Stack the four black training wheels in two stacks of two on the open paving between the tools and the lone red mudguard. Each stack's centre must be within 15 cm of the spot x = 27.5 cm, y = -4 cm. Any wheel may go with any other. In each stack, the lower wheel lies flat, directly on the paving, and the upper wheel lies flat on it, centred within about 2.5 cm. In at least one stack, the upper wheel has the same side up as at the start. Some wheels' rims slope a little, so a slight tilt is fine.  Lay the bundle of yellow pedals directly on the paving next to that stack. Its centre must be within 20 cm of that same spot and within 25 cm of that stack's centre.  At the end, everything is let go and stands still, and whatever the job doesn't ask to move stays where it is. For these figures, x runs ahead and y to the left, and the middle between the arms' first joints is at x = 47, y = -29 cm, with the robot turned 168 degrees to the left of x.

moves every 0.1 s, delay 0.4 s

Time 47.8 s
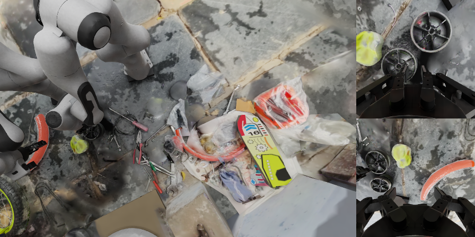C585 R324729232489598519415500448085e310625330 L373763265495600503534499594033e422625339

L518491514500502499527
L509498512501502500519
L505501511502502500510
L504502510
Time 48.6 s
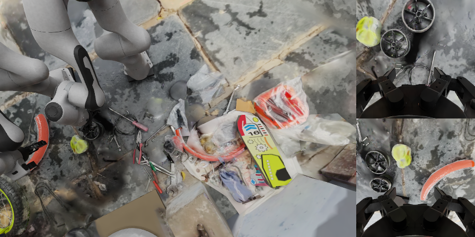C585 R324729232489598519415500448085e310625330 L387750268501600498535502594085e416625366

hold
hold
hold
hold
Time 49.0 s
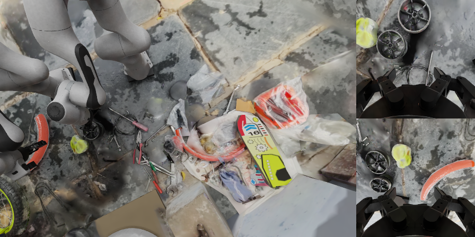C585 R324729232489598519415500448085e310625330 L388750270500600500536500593085e416625367

hold
hold
hold
hold
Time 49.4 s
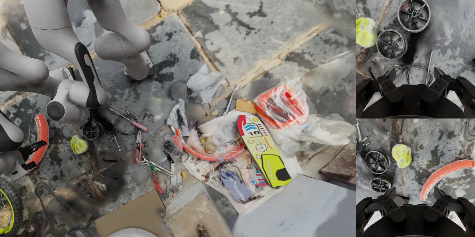C585 R324729232489598519415500448085e310625330 L388750270500600500536500593085e416626368

hold
hold
hold
hold
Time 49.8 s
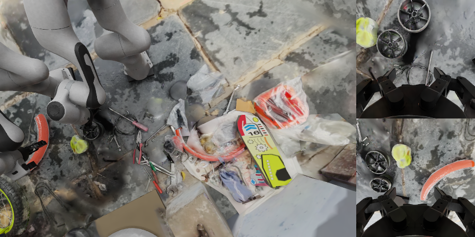C585 R324729232489598519415500448085e310625330 L388750270500600500536500593085e416626368

hold
hold
hold
hold
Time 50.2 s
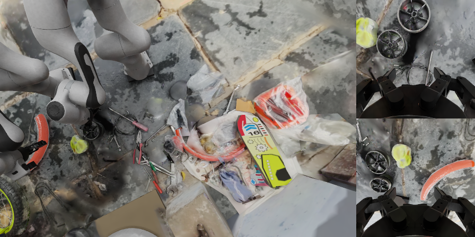C585 R324729232489598519415500448085e310625330 L388750270500600500536500593085e416626368

done
